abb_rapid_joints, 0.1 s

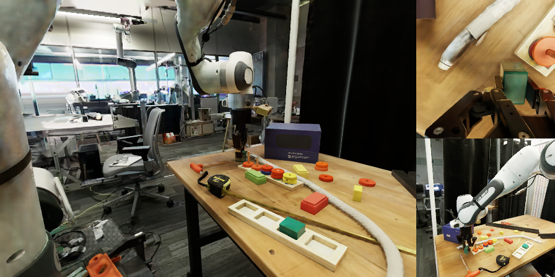R joints 3 29 12 -106 -9 135 -96, 624 166 41, 1 -1 -100, -89 -45 0, 27. Camera 61 -307 261, 64 74 -21, 75 -66 -3
MoveAbsJ [3.5,29.0,12.4,-105.7,-8.8,134.6,-96.3], vmax, fine, tool0;
g_MoveTo 26.5;

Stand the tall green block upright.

MoveAbsJ [9.2,22.8,9.8,-109.2,-17.2,129.9,-84.8], vmax, fine, tool0;
g_MoveTo 0.0;
